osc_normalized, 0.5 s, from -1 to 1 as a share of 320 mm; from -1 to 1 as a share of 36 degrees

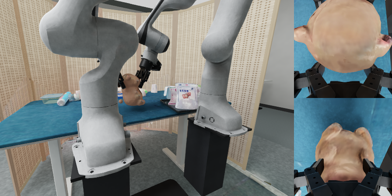R 317 9 149, -3 42 -91, -100 -8 0, 70. L 309 113 151, 4 -42 -90, -100 -8 0, 70. Camera -437 277 251, 89 -39 -22, -40 -92 1

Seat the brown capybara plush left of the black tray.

[-0.024, -0.206, 0.000, -0.001, -0.002, -0.004, -0.65, -0.021, -0.207, 0.000, 0.006, 0.004, -0.019, -0.65]
